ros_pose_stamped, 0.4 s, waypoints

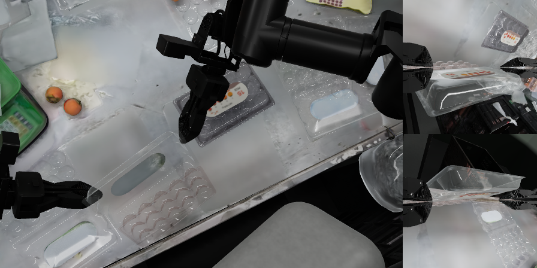R 365 3 187, -54 63 -56, 78 12 -61, 0. L 325 223 186, -31 -77 -56, -78 -14 62, 0. Camera 201 32 1025, 18 -8 -98, -40 -92 0
right_pose: {position: {x: 0.3646, y: 0.0032, z: 0.1865}, orientation: {x: -0.663, y: -0.585, z: -0.006, w: 0.466}}
right_gripper: {position: 0.0000}
left_pose: {position: {x: 0.3253, y: 0.2226, z: 0.1862}, orientation: {x: 0.750, y: -0.466, z: 0.083, w: 0.463}}
left_gripper: {position: 0.0000}

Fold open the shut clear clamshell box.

right_pose: {position: {x: 0.3643, y: 0.0053, z: 0.1730}, orientation: {x: -0.658, y: -0.597, z: -0.022, w: 0.459}}
left_pose: {position: {x: 0.3253, y: 0.2217, z: 0.1723}, orientation: {x: 0.749, y: -0.476, z: 0.096, w: 0.452}}
